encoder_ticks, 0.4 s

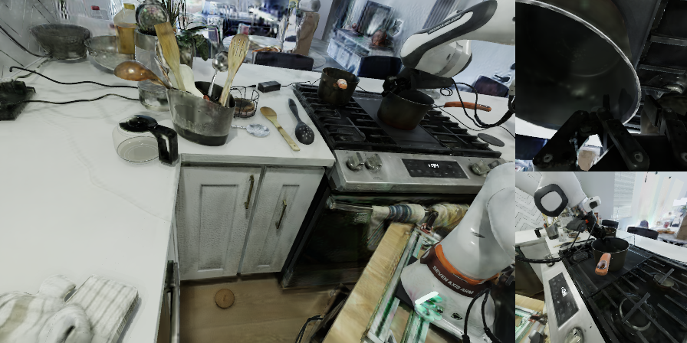R joints 10 2 -61 -125 10 156 -25, 415 -513 142, 33 -37 -87, 59 80 -12, 44. Camera 214 620 451, 43 -65 -63, -74 -65 16
2161,2075,1349,631,2162,3818,1764,44

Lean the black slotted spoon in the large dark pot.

2161,2080,1349,624,2166,3816,1767,45
